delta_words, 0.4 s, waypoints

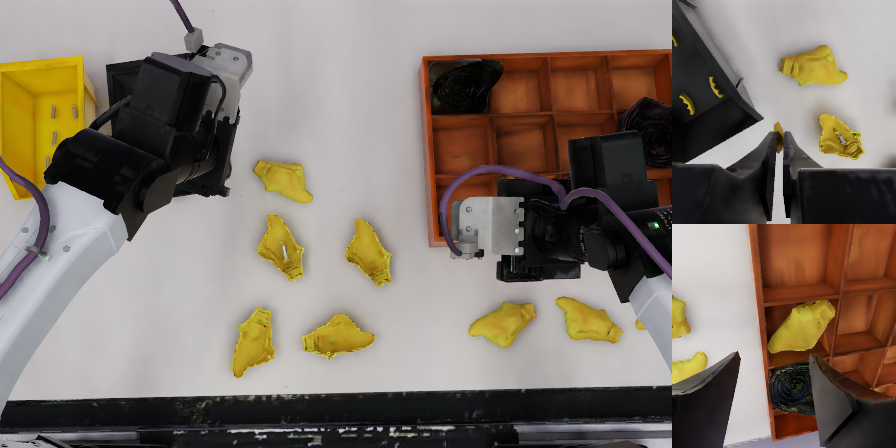R 237 752 143, -31 93 21, 0 -22 98, 59. L -137 735 217, 24 87 43, 94 -9 -34, 6. Camera 863, 0 98 19, 100 0 0

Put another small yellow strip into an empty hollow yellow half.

R left 12 down 25 near 77 ccw 30 tipright 10 open 1 L right 94 down 19 near 122 cw 22 tipleft 3 close 6
